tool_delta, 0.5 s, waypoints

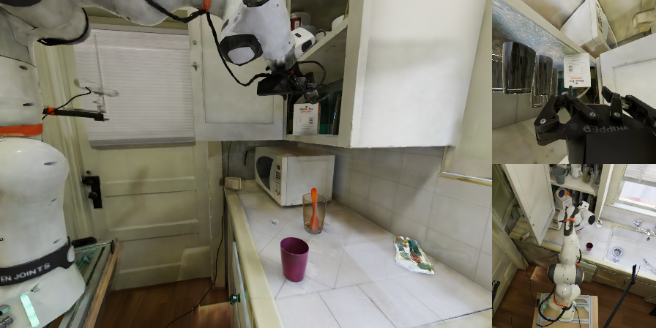R 181 -119 682, 45 45 78, -85 -5 52, 72. Camera 384, 0 18 98, 100 1 0

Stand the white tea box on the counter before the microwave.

R475503523495497492501
